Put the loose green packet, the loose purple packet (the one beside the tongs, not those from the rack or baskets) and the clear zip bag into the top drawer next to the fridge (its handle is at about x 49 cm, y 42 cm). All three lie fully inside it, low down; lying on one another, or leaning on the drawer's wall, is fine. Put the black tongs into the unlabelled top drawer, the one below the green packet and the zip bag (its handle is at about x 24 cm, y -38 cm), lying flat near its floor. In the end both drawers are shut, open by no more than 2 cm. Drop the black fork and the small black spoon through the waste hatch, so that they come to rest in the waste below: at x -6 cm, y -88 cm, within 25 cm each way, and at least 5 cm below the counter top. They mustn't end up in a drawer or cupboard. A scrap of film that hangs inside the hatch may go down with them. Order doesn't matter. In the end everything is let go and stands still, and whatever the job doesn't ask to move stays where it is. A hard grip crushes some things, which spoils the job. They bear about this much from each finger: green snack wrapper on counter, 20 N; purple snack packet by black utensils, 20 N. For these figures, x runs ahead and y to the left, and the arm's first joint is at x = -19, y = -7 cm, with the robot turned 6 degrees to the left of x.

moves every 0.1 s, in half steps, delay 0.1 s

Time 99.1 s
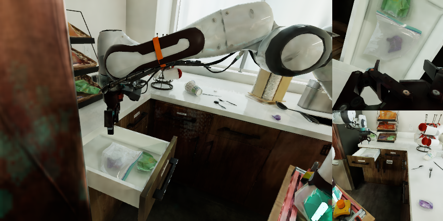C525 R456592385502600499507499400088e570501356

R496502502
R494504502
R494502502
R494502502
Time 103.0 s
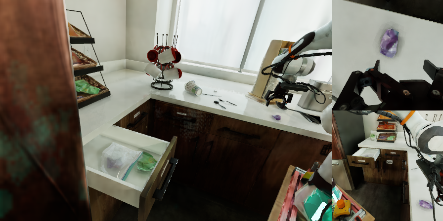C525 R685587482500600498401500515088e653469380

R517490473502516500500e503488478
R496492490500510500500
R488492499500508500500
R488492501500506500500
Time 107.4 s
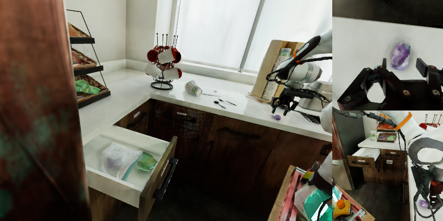C525 R688593476500600500403500523064e655468378

hold
R500518496498498500500
R500538496
R500544498
R500546500
R500534502
R500520502
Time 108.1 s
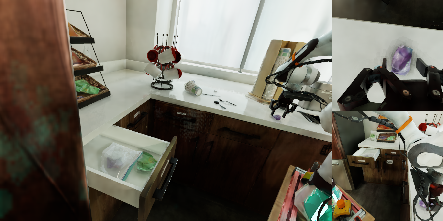C525 R688598475499600498403500523064e655469380

R500510502
R500506504
R500506504502500500476
R500508502502500500476
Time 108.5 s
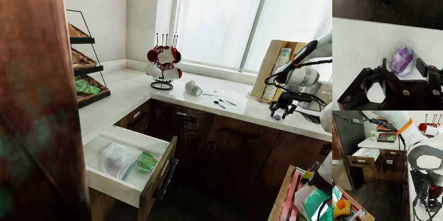C525 R688599475499600498403500523062e656470380

R500508502502500500479
R500508500502500500489
R500480498
R498454498
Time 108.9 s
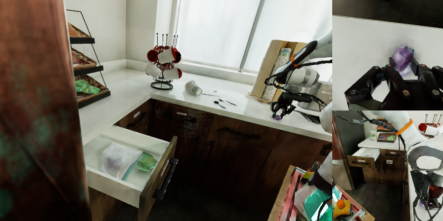C525 R689599476499600499403500522040e655470380

R498424496
R498400496
R496390490
R495390488
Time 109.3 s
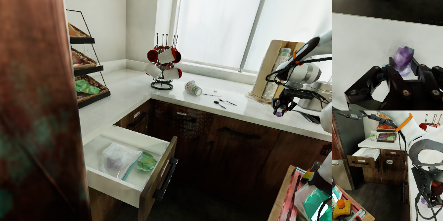C525 R689592477500600501403500522040e655468378

R495420486
R495450484
R495476484
R497488486
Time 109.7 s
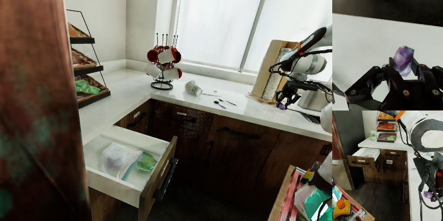C525 R689581477500600501403500522040e653465373

R497490486
R497490488
R498488490
R500488494
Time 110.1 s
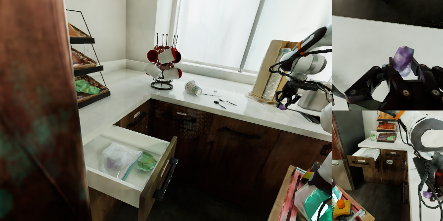C525 R688582476500600500403500522040e653465373

R500490498
R500494498
R500498500
hold
